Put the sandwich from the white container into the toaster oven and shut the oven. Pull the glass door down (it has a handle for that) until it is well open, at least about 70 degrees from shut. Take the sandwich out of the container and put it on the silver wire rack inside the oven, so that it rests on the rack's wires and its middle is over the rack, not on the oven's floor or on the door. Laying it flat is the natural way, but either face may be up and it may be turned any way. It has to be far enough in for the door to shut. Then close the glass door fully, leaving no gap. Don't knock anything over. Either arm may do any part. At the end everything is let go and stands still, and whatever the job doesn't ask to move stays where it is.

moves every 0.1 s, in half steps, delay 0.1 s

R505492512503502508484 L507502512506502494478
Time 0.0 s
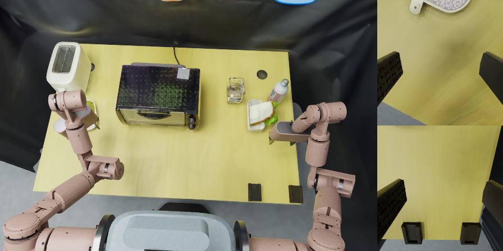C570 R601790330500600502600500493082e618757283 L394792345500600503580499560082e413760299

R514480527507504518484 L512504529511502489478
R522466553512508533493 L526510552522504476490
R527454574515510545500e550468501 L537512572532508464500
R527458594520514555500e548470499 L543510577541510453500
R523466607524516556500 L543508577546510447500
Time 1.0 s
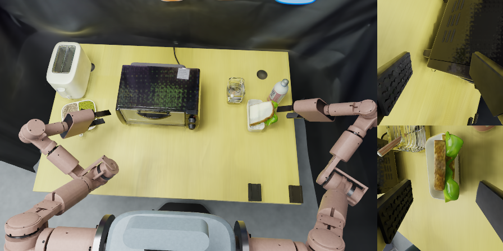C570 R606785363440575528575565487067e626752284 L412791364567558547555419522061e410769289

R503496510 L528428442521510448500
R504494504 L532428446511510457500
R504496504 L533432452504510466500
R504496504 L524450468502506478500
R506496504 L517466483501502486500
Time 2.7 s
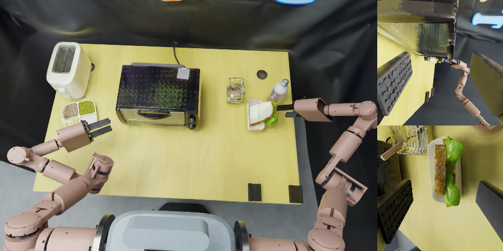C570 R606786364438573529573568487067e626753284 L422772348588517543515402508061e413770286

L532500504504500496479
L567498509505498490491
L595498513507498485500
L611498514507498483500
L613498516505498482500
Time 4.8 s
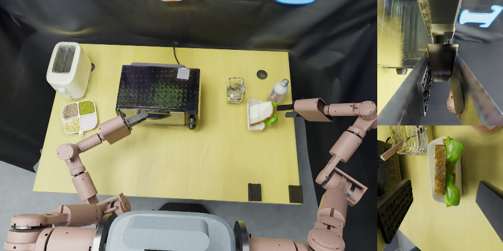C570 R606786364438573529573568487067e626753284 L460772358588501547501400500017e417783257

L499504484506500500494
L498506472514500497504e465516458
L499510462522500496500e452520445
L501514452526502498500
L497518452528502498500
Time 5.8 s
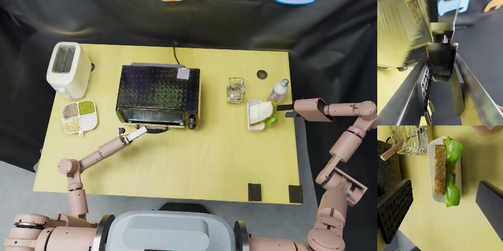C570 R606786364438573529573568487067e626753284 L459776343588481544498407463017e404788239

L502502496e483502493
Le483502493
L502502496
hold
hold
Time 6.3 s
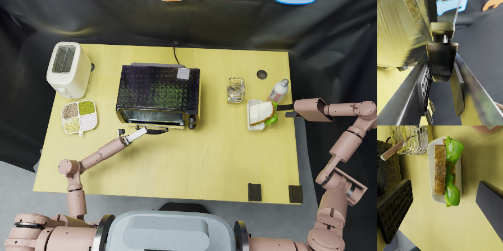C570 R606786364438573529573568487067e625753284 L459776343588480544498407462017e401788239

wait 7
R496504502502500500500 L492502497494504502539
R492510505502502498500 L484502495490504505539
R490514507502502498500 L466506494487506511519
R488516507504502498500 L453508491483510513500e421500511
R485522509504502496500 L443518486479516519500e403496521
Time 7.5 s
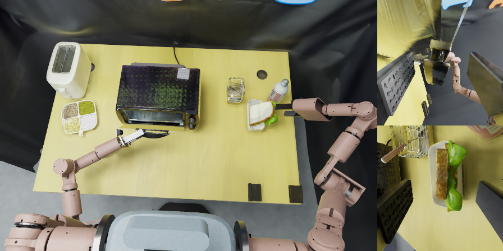C570 R605787366439573532573567488067e624754284 L455777340591488540499404472055e395788239

R483526511504502496500 L438526480474518524500
R481526511 L444538478474518528500
R481526509 L448546478474518530500
R481526509502502498500 L458556479476516530500
R481524511 L469560480478514530500
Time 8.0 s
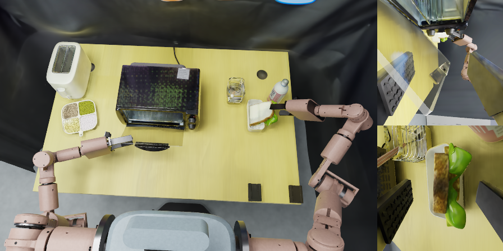C570 R601792369441573535575566489067e620758283 L442787334596516524518402497055e373786246

R481524509 L481562483482512525500e480490529
R483520509 L489562489488510523500e498496524
R486516507 L498556494493506517500
R490512505 L502550496499504514500
R492510505 L502540498501504510500
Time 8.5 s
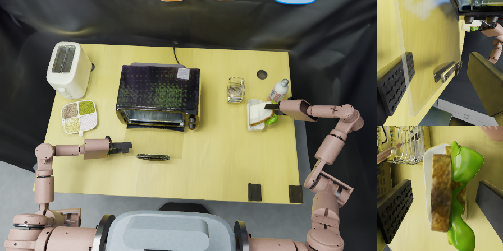C570 R597797372442573536575565489067e617760282 L437803331591539513538408507056e368784251

R494510504 L502532500500502506500
R496506502 L502522502
L502516502498500502500
L500508500
Le512502503
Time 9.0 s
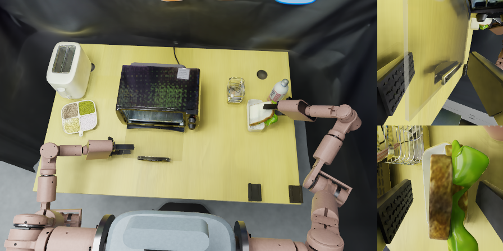C570 R596798372442573536575565489067e616760282 L438809330590542512542409506056e368784252

Le512502501
hold
hold
hold
R500500498500500500460
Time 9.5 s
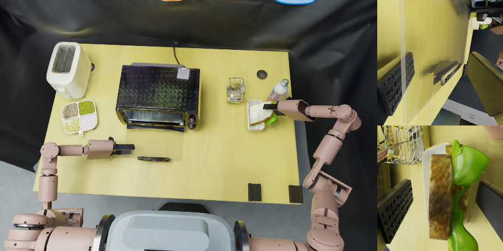C570 R596798372442573536575565489067e616760282 L439809330590542511542409506056e369784252

R500502498500500500460
R500504498500500500475
R500504498500500500487
R502500500500500500490
R502494500500500500490
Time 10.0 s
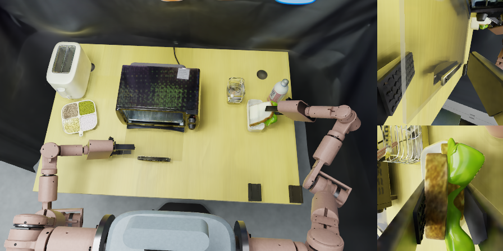C570 R596799372442573536575565488030e616761282 L439809330590542511542409506056e369784252

R506478498500500500490
R510464497
R516446495500498498490
R522432493
R503428484501488492490
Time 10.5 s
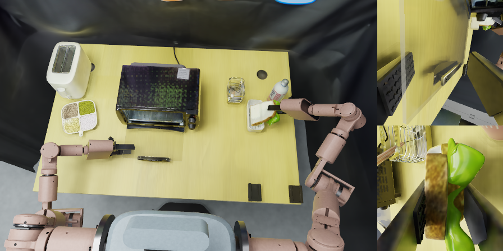C570 R598792371442574534576564488030e618758284 L439809330590542511542409506056e369784252

R482430473501476484490
R449438459502462474490
R426444451504452468490
R408452444506448468490
R402458445508448469490
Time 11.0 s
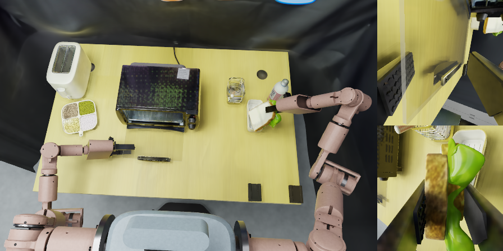C570 R587777361450584520586549513030e617750291 L439809330590542511542409506056e369784252

R398466443510450471490
R396470443510454473490
R392478445512458475490
R390482447514460477490
R388488448516462477490
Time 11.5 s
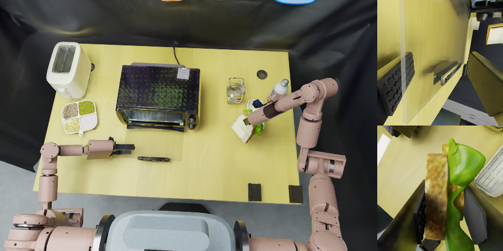C570 R558769345467594510580522556030e603745298 L439809330590542511542409506056e369784252

R388494448517464479490e447486514
R386498450519466481490e449484512
R386502452521468481490
R383506456525468480490
R383508456527468482490
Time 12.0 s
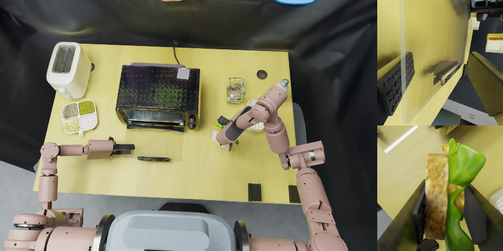C570 R534769334481597517564499576030e588743300 L439809330590542511542409506056e369784252

R381512460529468484490e432480503
R379516464531468484490e434474503
R384520472537464483490
R380522476541462487490
R381526490551458490490
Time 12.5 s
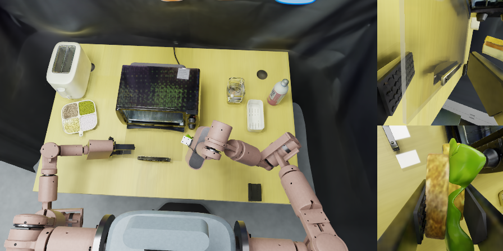C570 R501774325486589544535463586030e571740300 L439809330590542511542409506056e369784252

R384530500560452492490e476496494
R397534517570448495490e512502501
R410534532578444501490
R435532539576450503490
R453532541572456503490
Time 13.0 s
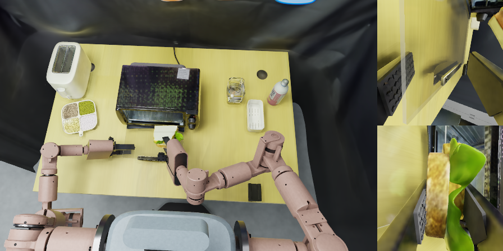C570 R476779331462553576503419558030e570741299 L439809330590542511542409506056e369784252

R474524534552470502490
R487518521534482500490
R495508510516492501490e515520489
R498502502e509514491
hold
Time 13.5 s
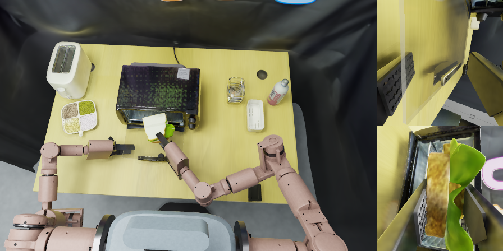C570 R471784338446525580496404527030e579746297 L439809330590542511542409506056e369784252

hold
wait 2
R497502512500504500490
R496504524500508500490
R491506547500514500490
R486506565500518500490
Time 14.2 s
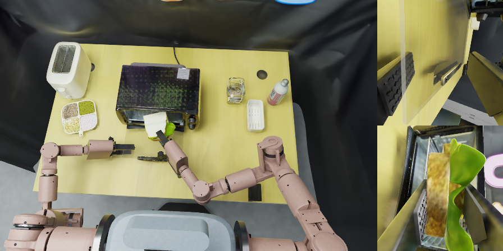C570 R471785343451525583497404527030e576748295 L439809330590542511542409506056e369784252

R487508573500520500490e458524475
R485512573500520500490e454530469
R492518555498516502490
R493516537498510500490
R495512520
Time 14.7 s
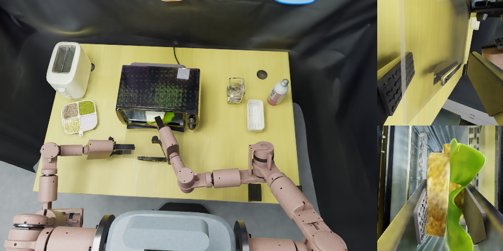C570 R468788359463525590501404527030e568752291 L439809330590542511542409506056e369784252

R499508508e499520484
R500506502e505520486
R502506500
hold
hold
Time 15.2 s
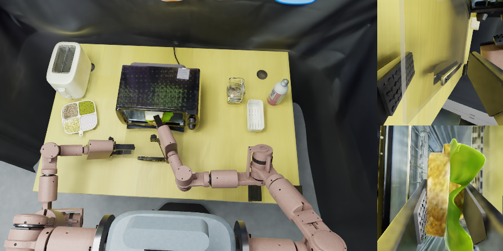C570 R467788360464525590501404527030e566754289 L439809330590542511542409506056e369784252

R500504500498500502529
R500506502498500502529
R500514504494500500514
R500520504492500501500
R500524504490500501500e505518486
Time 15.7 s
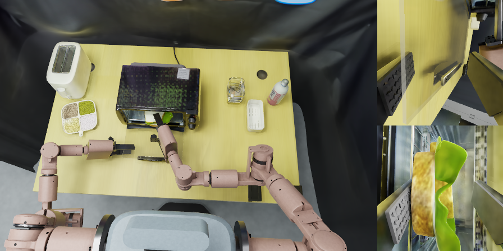C570 R467790360463527589502405530057e567754289 L439809330590542511542409506056e369784252

R502528506490500501500e505520484
R504530504490502503500
R502524504492500501500
R500516504492500501500
R500510504
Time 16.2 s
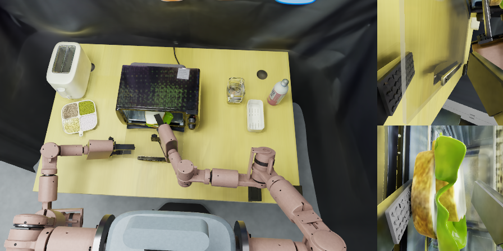C570 R467796361463534587503407537057e567757287 L439809330590542511542409506056e369784252

R499504490e501516486
R498502478e503522480
R497502458
R494498444502500500500
R489482453512500499500
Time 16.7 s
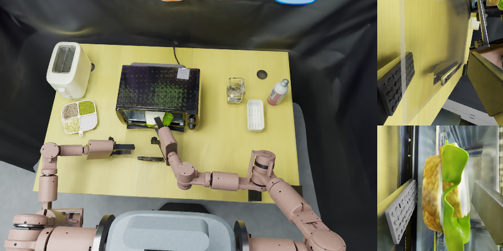C570 R467797357464535586503408538057e567760284 L439809330590542511542409506056e369784252

R486468465520500499500
R485464487522500498500e486520473
R486466507520498499500e491516479
R496482528510500499500
R503494542
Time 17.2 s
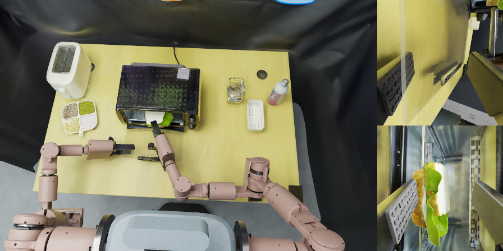C570 R465790352464521591502403523057e565764279 L439809330590542511542409506056e369784252

R503498550
R504498552
R505498550e502496506
R505498548e502498504
R504502536
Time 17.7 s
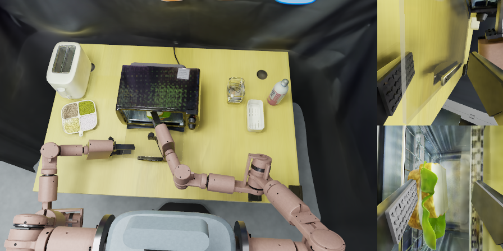C570 R465789364464521591502403523057e564762282 L439809330590542511542409506056e369784252

R504500526
R501500512
hold
hold
hold
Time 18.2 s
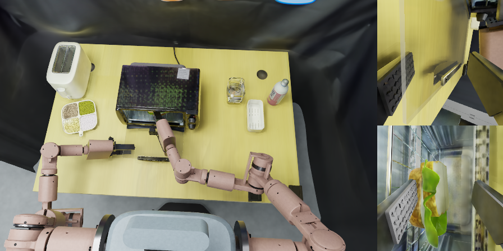C570 R465790368464521591501403523057e565761282 L439809330590542511542409506056e369784252

hold
R501500488
R504500478
R513496455500494500500
R524494436502488502500
R541484423502474504500
R554476418500460504500
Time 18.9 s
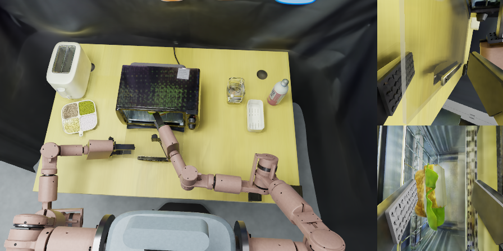C570 R468787358457519588502402522057e575762283 L439809330590542511542409506056e369784252

R575472431498450502500 L500490500502500498500
R588470442496444502500e703414536 L500478498502500496500
R606474461490454503500e688398519 L498456500501496490500
R616478474486466501500 L496438504503494484500e518506493
R611480480486482501500 L497424512504492478500e524506496
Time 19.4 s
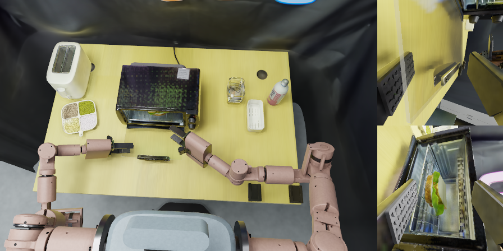C570 R487781341423521561496404528057e618748289 L438803331591538514538408506056e370784252

R605482485486492503500 L497418520504490474500
R575488489490496503500 L496418532506488474500
R552494492494498500500 L497422540506488474500
R526498498 L501430550506488476500
R508498499 L504436556506488478500e542502529
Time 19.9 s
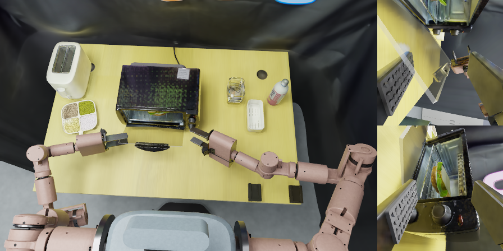C570 R506778337419525553496407537057e639734284 L437784338596517523516401505056e375785253

R500500500 L508448560507488481500e546502531
L510456559505486484500
L510470553503488490500
L509478545502490494500
L509486537502492496500
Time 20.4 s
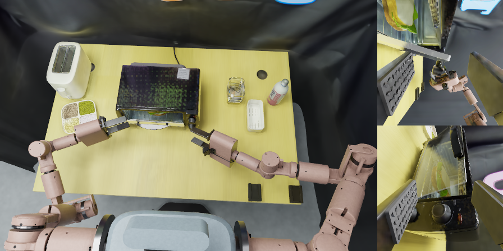C570 R506777337419525553495407537057e640733284 L439772352594502534501400501056e383785259

L508490532502492498500
L506494524e525498512
L505496518500496500500e523498512
L503496512
L501498508
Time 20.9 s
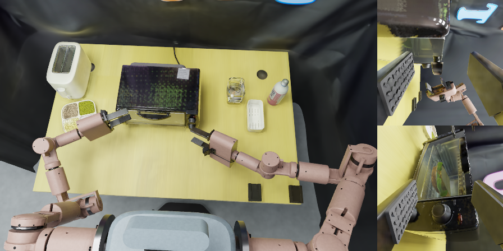C570 R506777337419525553495407537057e640733284 L441770358592500539500400500056e388785262

L501500508
L501500508
L500500504
hold
hold
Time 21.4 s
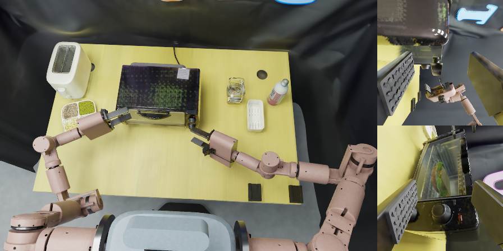C570 R506777337419525553495407537057e640733284 L441770360592500539500400501056e388784263

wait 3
L494500496
L485500491
L472500478
L460500469
L457502463
L455504463
L466504472e495502484
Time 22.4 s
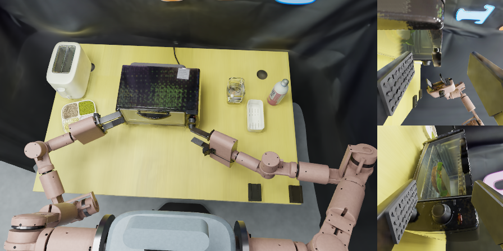C570 R506777337419525553495407537057e640733284 L433770354592500540500400500056e384785259

L479502481e501502492
L491500491
L496500498
hold
hold
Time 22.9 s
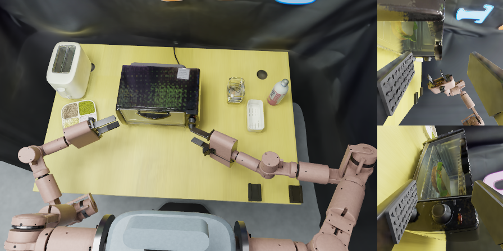C570 R506777337419525553495407537057e640733284 L429770351592500540500400500056e383785257

hold
hold
hold
hold
hold
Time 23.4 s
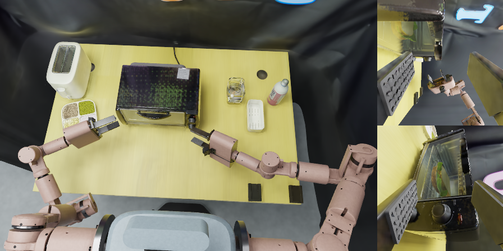C570 R506777337419525553495407537057e640733284 L429770351592500540500400500056e383785257

hold
hold
hold
hold
hold
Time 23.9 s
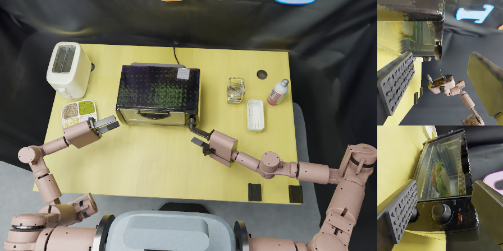C570 R506777337419525553495407537057e640733284 L429770351592500540500400500056e383785257

done
